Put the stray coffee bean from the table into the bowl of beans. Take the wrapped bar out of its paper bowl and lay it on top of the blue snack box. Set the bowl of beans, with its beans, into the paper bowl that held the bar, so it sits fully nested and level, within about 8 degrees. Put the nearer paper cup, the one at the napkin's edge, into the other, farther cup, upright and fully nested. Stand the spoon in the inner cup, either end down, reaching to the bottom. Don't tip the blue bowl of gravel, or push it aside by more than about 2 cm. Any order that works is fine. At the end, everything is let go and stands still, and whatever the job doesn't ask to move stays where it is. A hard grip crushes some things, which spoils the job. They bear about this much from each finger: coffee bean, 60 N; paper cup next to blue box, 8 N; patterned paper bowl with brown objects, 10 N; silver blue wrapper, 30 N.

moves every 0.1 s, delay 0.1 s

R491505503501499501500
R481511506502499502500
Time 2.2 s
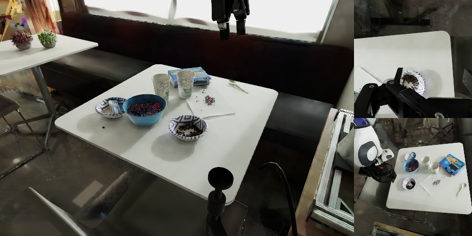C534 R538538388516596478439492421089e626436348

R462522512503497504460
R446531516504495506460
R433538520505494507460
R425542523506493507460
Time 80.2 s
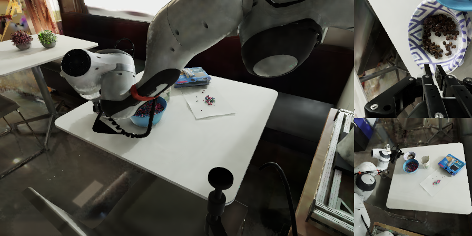C534 R427602434482572567514569429024e545512356

R530451477476499491540
R530463476479499491540
R525484476485499493540
R520499478490499494537
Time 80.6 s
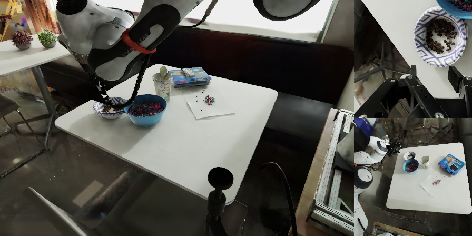C534 R431585432485583553517555418062e547496359

R517509481493499495527
R514511484494500495518
R512509487495500496508
R511505488495500496500
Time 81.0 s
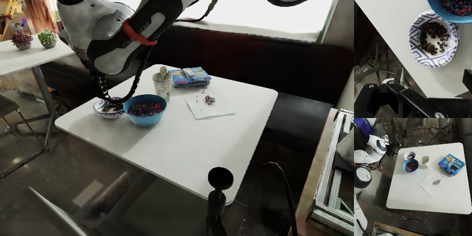C534 R433587430486585551518553417089e548492360

R509503490496500497500
R507500493497500498500
R504498496
R502499498
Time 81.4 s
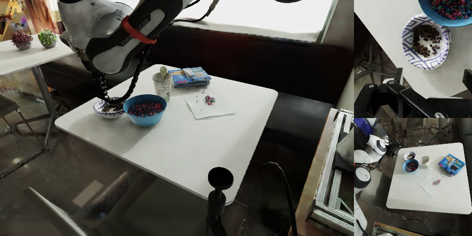C534 R435587428488587548520549415089e549491359

hold
hold
hold
hold
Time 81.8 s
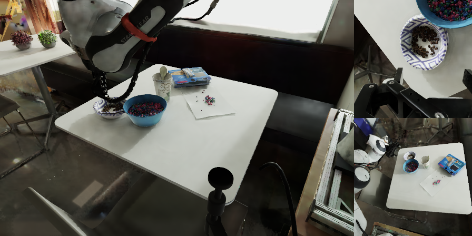C534 R436587427489587547520549415089e549490359

R499500502
R499500502
R499500502
R499500502
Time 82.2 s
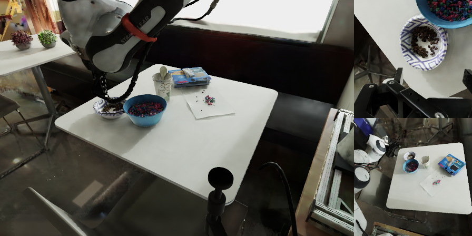C534 R436587427489587547520549415089e549490359

R499500502
R499500502
R499500502
R499500502
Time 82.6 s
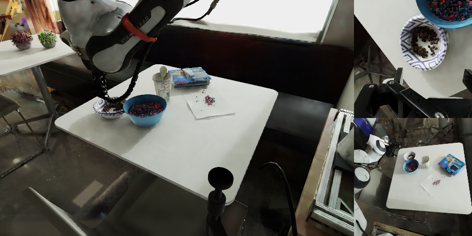C534 R436587427489587547520549415089e549490359

R499500501
R499500501
hold
hold
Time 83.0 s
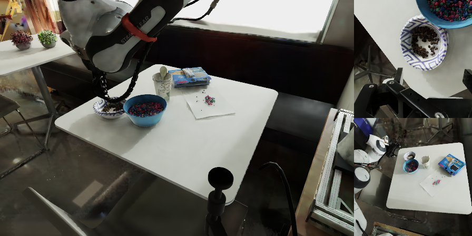C534 R436587427489587547520549415089e549490359

done
